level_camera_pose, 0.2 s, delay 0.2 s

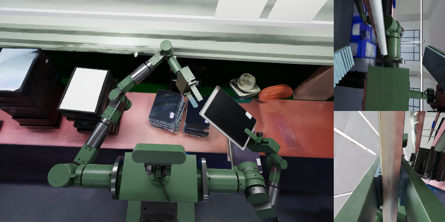R 415 871 335, -77 -43 48, -32 90 29, 12. L 155 749 437, 48 18 -86, 5 -98 -18, 86. Camera 1176, 2 89 46, 100 -2 0
R604718334423457548468590529012 L539687359548518414505402482086

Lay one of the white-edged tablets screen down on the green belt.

R589700329403479512482596520000
